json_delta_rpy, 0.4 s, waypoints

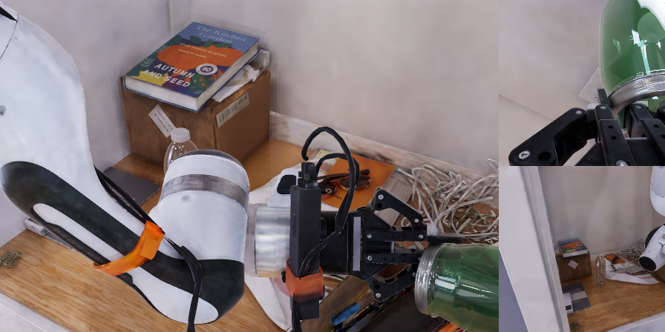R 649 -249 215, 36 -93 7, -41 -22 -88, 14. Camera 102 -284 666, 73 39 -57, 47 -88 0

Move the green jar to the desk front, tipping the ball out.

{"arm": {"position": {"x": 4.8, "y": 7.8, "z": -8.7}, "rotation": {"roll": -9.0, "pitch": 1.3, "yaw": -1.1}, "grip": 0.00}}
